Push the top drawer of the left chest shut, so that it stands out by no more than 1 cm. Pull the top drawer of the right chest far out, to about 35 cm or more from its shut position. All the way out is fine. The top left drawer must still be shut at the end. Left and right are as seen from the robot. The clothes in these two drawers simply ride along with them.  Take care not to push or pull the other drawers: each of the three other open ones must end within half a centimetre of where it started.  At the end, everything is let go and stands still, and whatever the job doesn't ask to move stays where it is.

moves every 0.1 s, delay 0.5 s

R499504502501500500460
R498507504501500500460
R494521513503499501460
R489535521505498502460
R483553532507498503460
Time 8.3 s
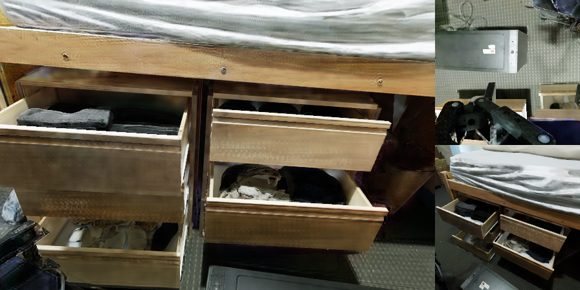C530 R468500339521596482404524512087e378406260

R478566539509498504460
R476574543510498505460
R475578544510498506466
R476578545510498506476
R477578545510498506487
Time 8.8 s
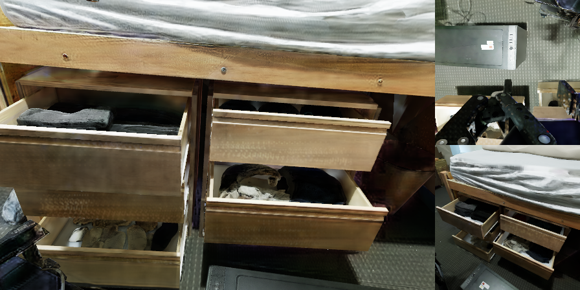C530 R467504341521596484403523511054e379406261

R478578545510499505500
R480579545509498505500
R481579544509497504500
R484580543509496503500
R486578543508496502500
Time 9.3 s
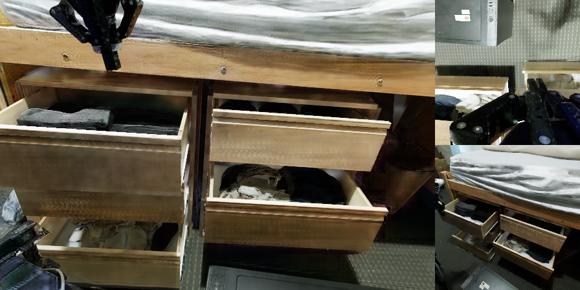C530 R457532359516599499402516508002e390403278

R492560534505496501500e542536566
R492564537506496503500e561546556
R491568541508497504500
R488574547510497504500
R486578548510498505500
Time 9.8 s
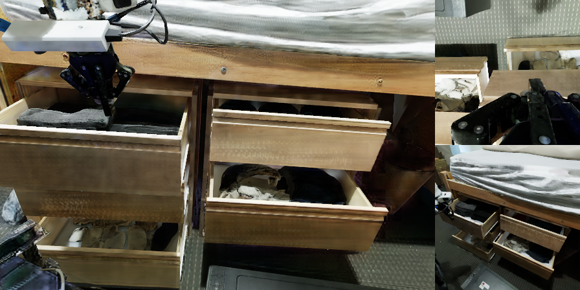C530 R448558374509599513401508508000e402407306

R484579548510498505500
R486569543510498504500
R490559538509498503500
R495541529507498502500
R499527522505499502500
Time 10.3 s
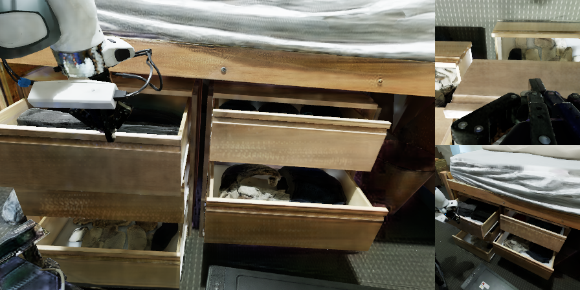C530 R441580387506597522400505503000e420423326

R502513515503499501500
R503505510
R502500506
R501499504
R500500502
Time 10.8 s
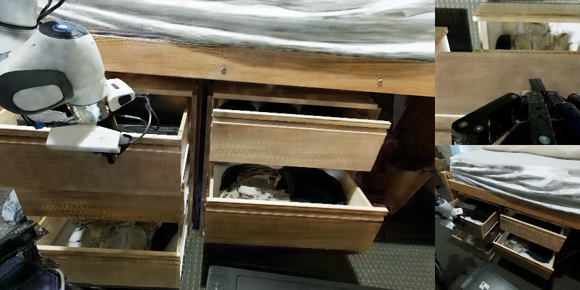C530 R435602399501595531400500501000e437447337

hold
hold
hold
hold
hold
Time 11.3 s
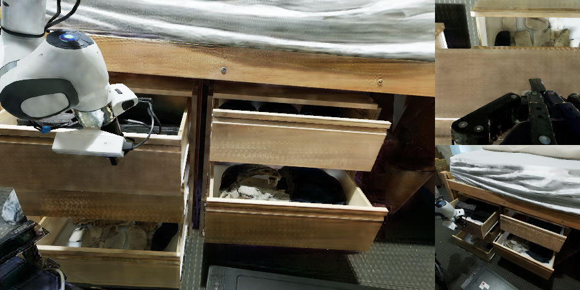C530 R436605402500595532400500501000e439451338

hold
hold
hold
hold
hold
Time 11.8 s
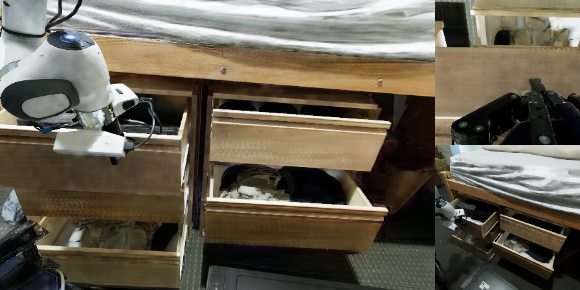C530 R436605402500595533400500500000e439451337

R500499502
R500499504501500500500
R499498508
R498498511502501500500
R498498513
R498499514502501500500
R499500517502501500500
R499501520503502500500
R499502530504502500500
R499502541506502500500
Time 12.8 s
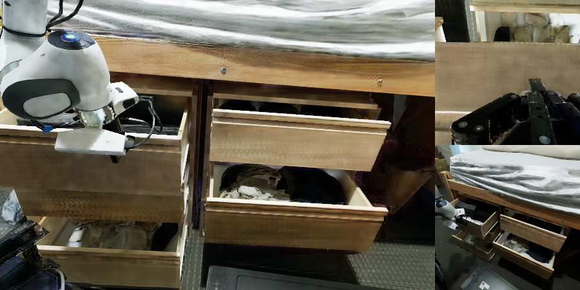C530 R436604404500594534400500500000e440452337

R499502555508503499500
R499502565510503499500
R498502574512504499500
R498502580514504500500
R498503582514505500500
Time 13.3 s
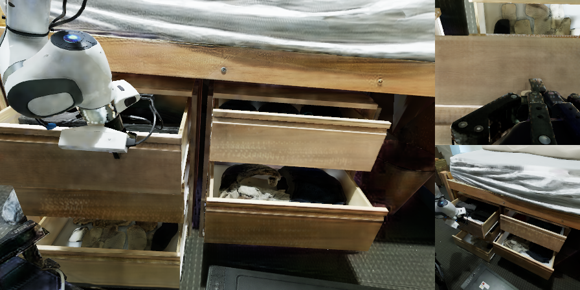C530 R436604410500593537400499501000e440454338

R499504582515505500500e485545524
R499505581515505500500
R499507579515505499500
R500508575514505499500
R500509572514505499500
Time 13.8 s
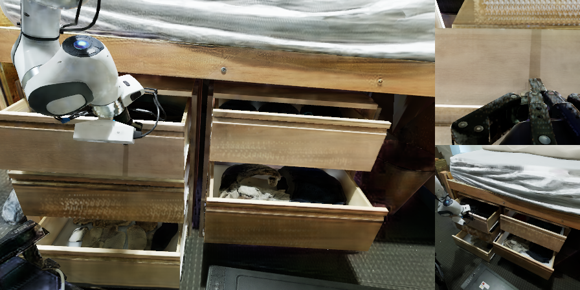C530 R436604431501588548400500502000e439463343

R500509567513504499500
R501509562513504499500
R501509554512504500500
R500508549510504500500
R500508540508504500500e472544508
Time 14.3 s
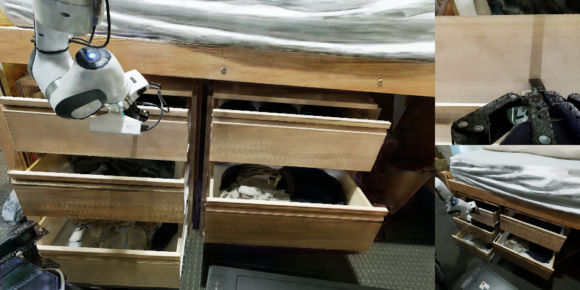C530 R435603456503578562400500505000e435477349

R498507535507503500500
R496506529505502500500
R495506523504501501500
R495506519503500501500
R494505516
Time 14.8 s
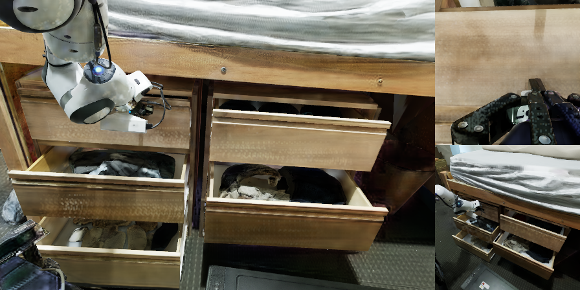C530 R436604477507567574400501508000e429495352

R494506513
R493505511500500502500
R491504509
R490504508
R490504506
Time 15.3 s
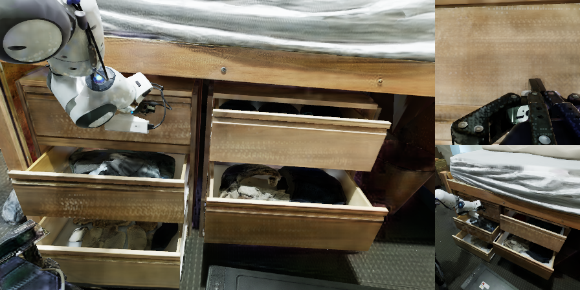C530 R437604485510562578401502511000e424504353

R490504505
R490504505499499503500
R492504504
R495503503
R498502501
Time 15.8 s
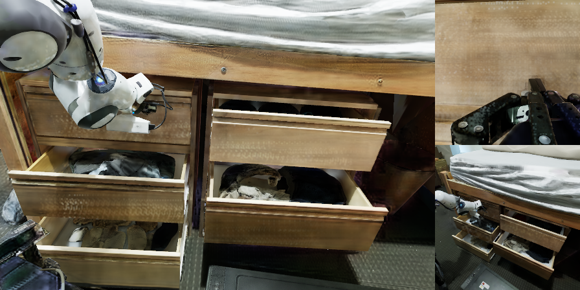C530 R438604487510560579401502512000e422507353

hold
hold
hold
hold
R500497498
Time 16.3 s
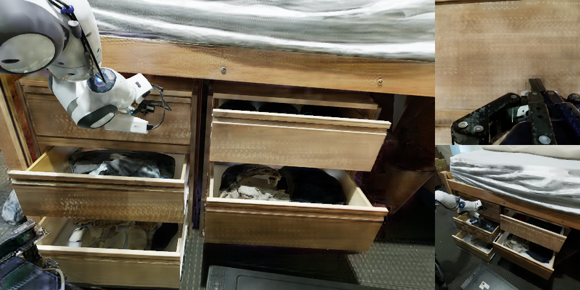C530 R435605488508561579401500511000e421508354

R500495495499500499500
R504488485497501500500
R507480475495503502500
R519469460493509506540
R530460446492514510540
R545455435491520515540
R554454426491525519540e542403478
R559458425492527522539e539410473
R559462426493529523529
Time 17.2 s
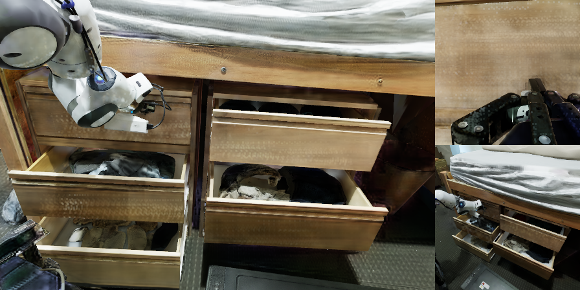C530 R436604487509562578401499513002e422504354

R557472436495530524520
R554480446497530524510
R551487461500530524500
R550493471502530523500
R551498480503531523500
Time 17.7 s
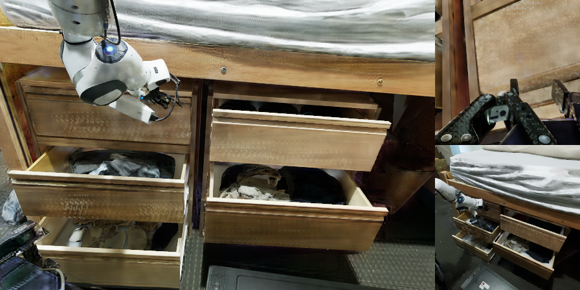C530 R457589474517568572411479541046e433483350

R555500487504532522500
R556499493505531521500
R554498497506530519500
R544498499505526516500
R536499499504522513500
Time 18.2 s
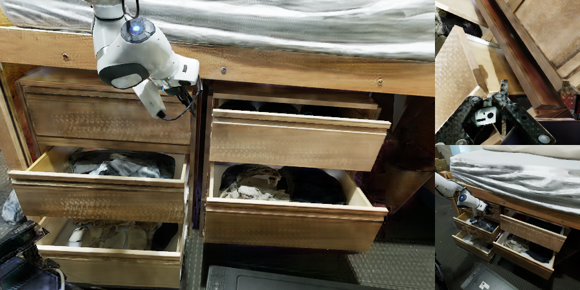C530 R481583460524572565445456570061e440472344

R523502498502516509500
R514504496501511507500
R506508493500507504500
R503512489500505503500
R502514487499503502500
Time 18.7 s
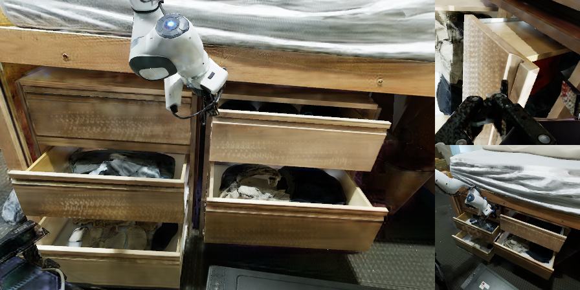C530 R501582458528575560484442580061e436473348

R502514487499502502500
R502513487499502502500
R502513487499502502500
R502511488
R501507491
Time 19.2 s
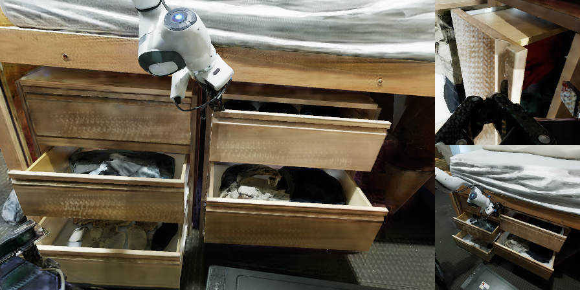C530 R507579461531575559498438579061e430474352

R499503495
R498499498
R498498499
R498498499
R499498498
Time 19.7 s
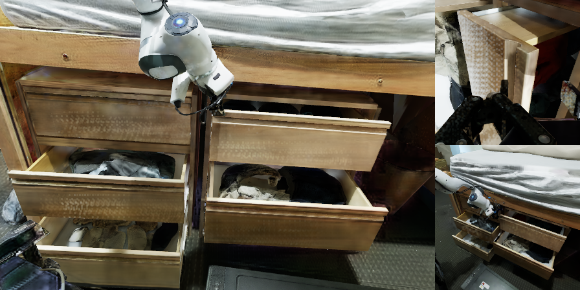C530 R508582459531575558501439579061e430475352

R500498498
R500498498
R500499498
R499499498
R499499498
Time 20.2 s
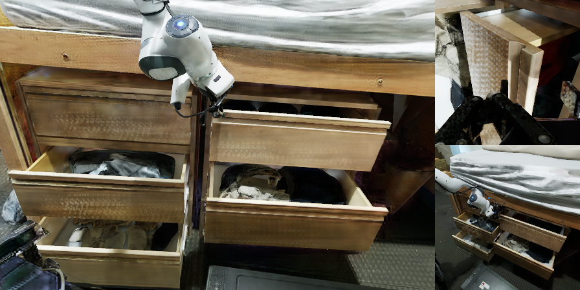C530 R508583458530576558501439579061e431476352

R499499498
R499499499
hold
hold
hold
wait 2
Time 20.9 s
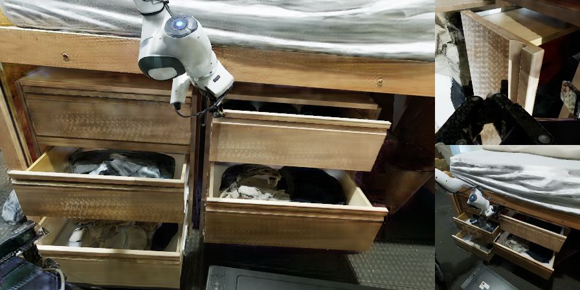C530 R508583458531576558501439579061e431475352

hold
R502503502
R503506504
R505514510
R506521517
R507525523
R507526527
R505523526
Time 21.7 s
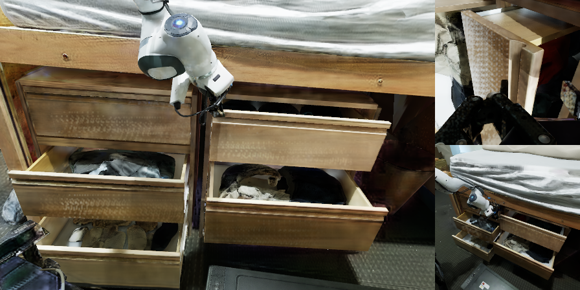C530 R508583458531576558501439579061e431475352

R504519523
R502513520502498499460
R501509518502498499460
R500507516501498499460
R499506515501498500460
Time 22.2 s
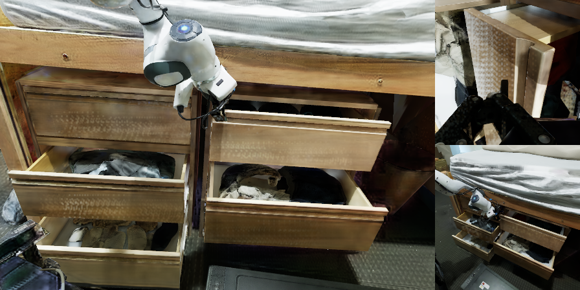C530 R510587458530577556503440580061e428480354

R498508510501498500463
R498511505500498500472
R498511496499498500472
R498511488499498500472
R498511473497498500490
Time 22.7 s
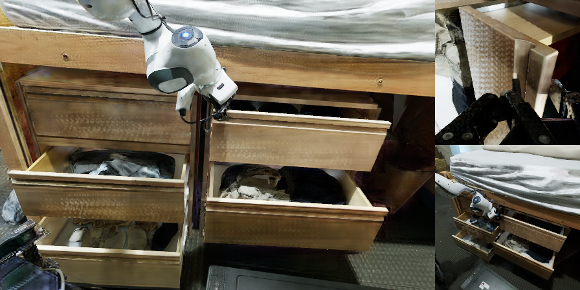C530 R511589462532576557502440580033e427487354

R498511458496498500490
R498511440493499500490
R497511426492499500490
R497511417490499500490
R497511410489499501490
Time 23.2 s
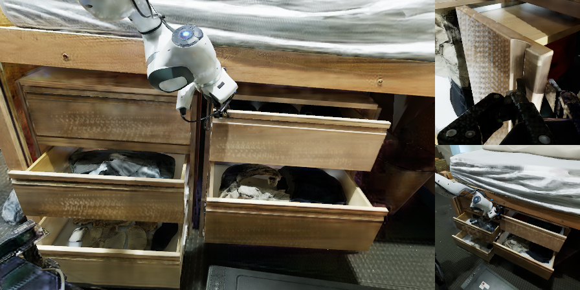C530 R511589462531576557502439579028e428486354

R497512408489499501490
R498512407489499500490
R498512408489499500490
R498512409489499500490
R498513411490499500490
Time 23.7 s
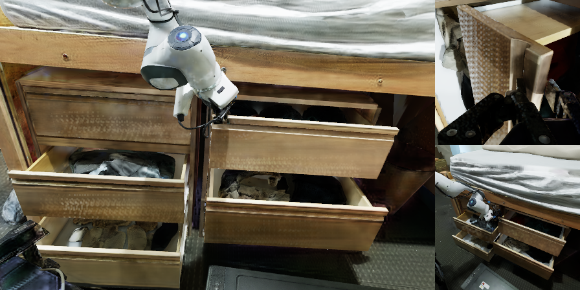C530 R511589450532576556502440580028e437477348

R498513413490499500490
R498513422491499500490e516481462
R498513430492499500490
R498513446494499500490
R499514461495500500490
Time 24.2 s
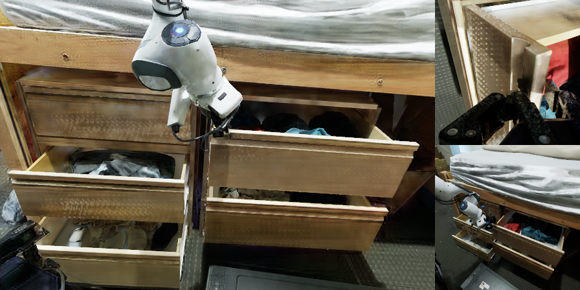C530 R511588425531581549502447585026e450465331

R499514476497500500490e503501494
R499514487
R499514493
R499514494
R499514495
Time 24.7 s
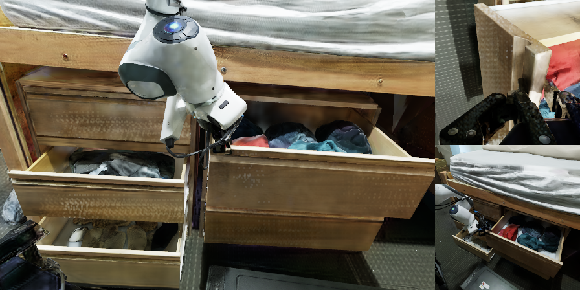C530 R511588401530585543501455589025e456456318

R499514495
R499514495
R499514495
R499514495
R499514495
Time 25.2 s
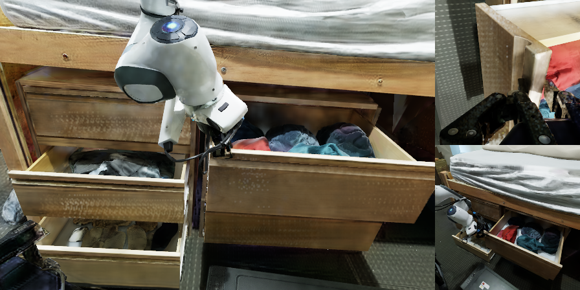C530 R511588396531586542501456590024e456454315

R499514495
R499514495
R499514495
R498513494498500500540
R498512493498500500540
R496507491498500500540
R496498493499500500540
R495483491500501500540
R496468489501501499534
R498449484501501498525
R497436480502501498515
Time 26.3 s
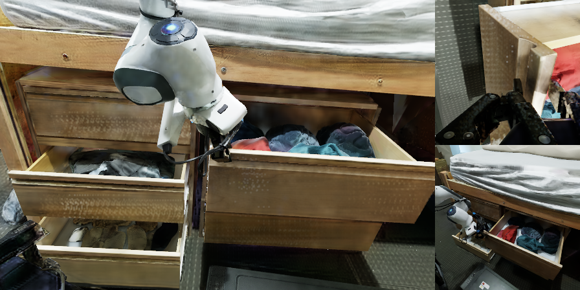C530 R510589395530586541501457590039e456454315

R498436481501501499506
R497442482e470445483
R496457488
R496468493
R497479497
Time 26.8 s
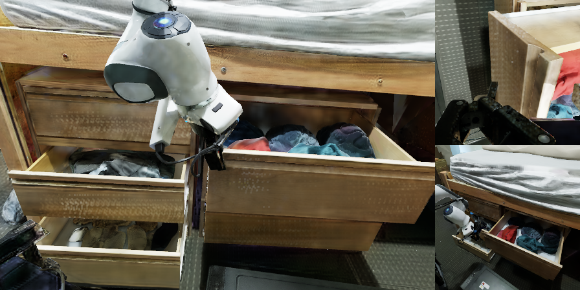C530 R507586391529587540501458591085e455450313

R500486500
R502489502
R503489504
R504489504
R505488505
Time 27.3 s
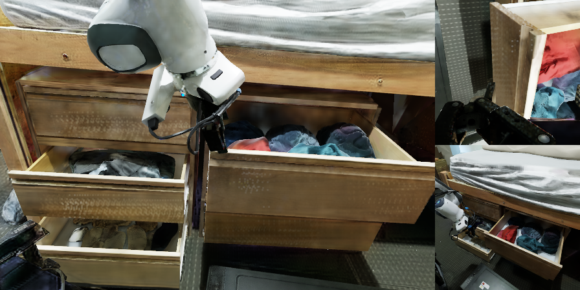C530 R506571385531587539501458591087e449436308

R505489505
R504492504
R503495503
R501499502
hold
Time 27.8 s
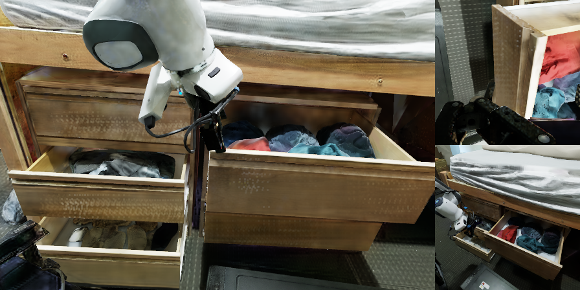C530 R505570384530587539501458591087e448435307

R500502501
R500502501
R500502501
R500502501
R500502501
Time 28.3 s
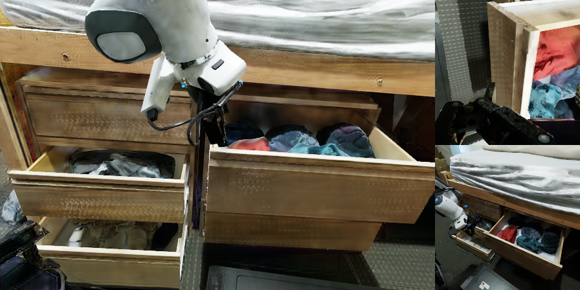C530 R506567385530586540501457590087e446433307

R500502501
R500502501
R500502501
R501502501
R501501501
R501501501
R502500501
R502499501
R502499501
R502500501
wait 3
